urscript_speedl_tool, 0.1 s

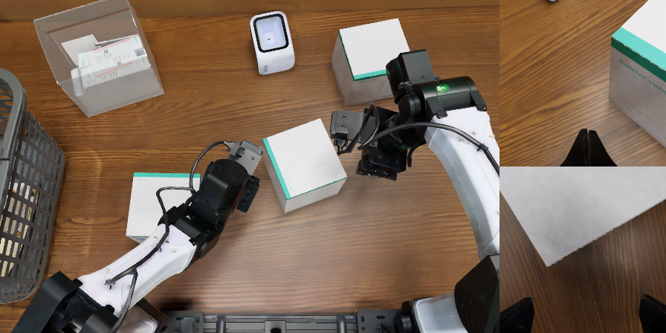R 183 738 279, -27 96 7, 18 -2 98, 69. L -48 812 281, 24 65 72, 89 14 -43, 0. Camera 915, -4 94 33, 100 4 0

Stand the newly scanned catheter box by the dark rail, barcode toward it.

speedl(in_tool([-0.024, 0.033, 0.052, -0.42, 0.58, -0.94]), a=5) # right
rq_move(82) # right
speedl(in_tool([-0.074, 0.051, -0.025, 0.19, 0.37, 0.09]), a=5) # left
rq_move(255) # left
